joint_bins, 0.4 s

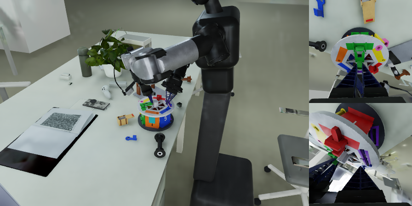R joints -20 -29 56 -127 -29 62 48, 201 105 127, 18 64 -75, -89 -22 -41, 0. L joints -67 57 -68 -102 92 79 0, 287 129 139, -22 -14 -97, 53 -85 0, 15. Camera -52 1177 834, 25 -80 -54, -96 -29 0

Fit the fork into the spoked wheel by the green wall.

129 128 129 132 128 123 126 0 130 126 126 130 125 125 130 0
